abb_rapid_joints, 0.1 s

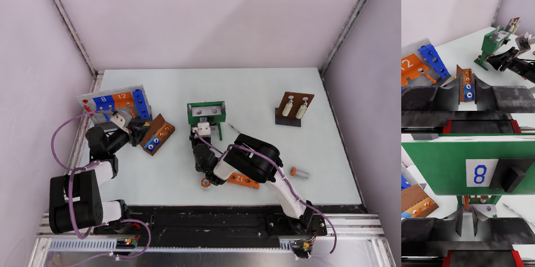R joints 58 132 55 73 54 2, 371 35 63, 100 8 -3, 8 -100 1, 23. L joints 12 75 18 51 52 4, 330 240 163, 76 -64 -6, -64 -76 2, 25. Camera -179 16 960, 51 2 -86, 1 -100 -1
T_ROB_R: MoveAbsJ [58.5,131.8,55.5,73.1,53.9,1.9], vmax, fine, tool0;
T_ROB_R: g_MoveTo 22.7;
T_ROB_L: MoveAbsJ [11.9,74.9,17.7,50.5,51.7,4.3], vmax, fine, tool0;
T_ROB_L: g_MoveTo 24.6;

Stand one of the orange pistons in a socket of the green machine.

T_ROB_R: MoveAbsJ [60.2,126.7,52.6,68.5,55.5,4.7], vmax, fine, tool0;
T_ROB_R: g_MoveTo 22.9;
T_ROB_L: MoveAbsJ [15.7,81.1,16.1,56.6,50.2,6.0], vmax, fine, tool0;
T_ROB_L: g_MoveTo 24.3;
